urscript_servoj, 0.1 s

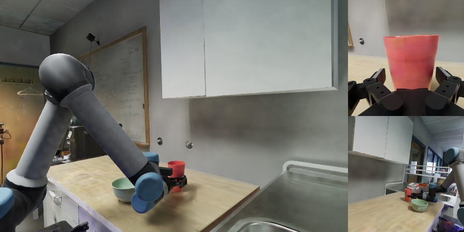R joints -219 -65 118 -51 33 -181, 638 -82 71, 95 31 -2, 31 -95 0, 85. Camera -48 -690 386, 75 66 -4, 66 -75 -2
servoj([-3.8307, -1.1316, 2.0626, -0.8960, 0.5683, -3.1675])
rq_move(1)

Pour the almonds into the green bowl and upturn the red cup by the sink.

servoj([-3.8244, -1.1176, 2.0542, -0.9037, 0.5743, -3.1659])
rq_move(0)
